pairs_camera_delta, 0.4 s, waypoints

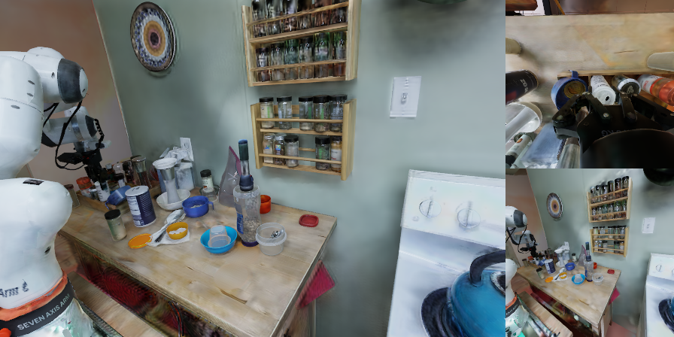R -667 82 1117, 11 94 33, -83 -10 54, 49. Camera 519, -9 -93 -35

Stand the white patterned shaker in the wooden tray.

position x=-4 y=+8 z=+9 rotation rx=+1.1 ry=-0.5 rz=+1.0 grip=-40
